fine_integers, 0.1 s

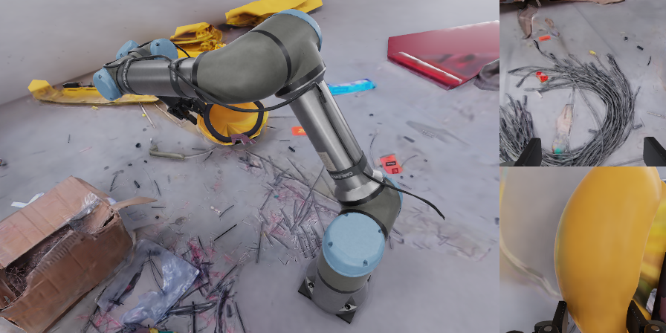R 614 -611 104, -44 -38 -82, -82 -20 53, 53. L 378 433 435, 52 0 -86, -2 -100 -2, 87. Camera -16 7 795, 39 -56 -73, -83 -56 -1
61385,-61082,10433,20531,-14871,-1844,5304,37808,43330,43465,-30173,332,-8370,8733

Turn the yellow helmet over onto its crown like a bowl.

61596,-61174,8746,19912,-14690,-2137,1515,37807,43330,43465,-30173,332,-8370,8735
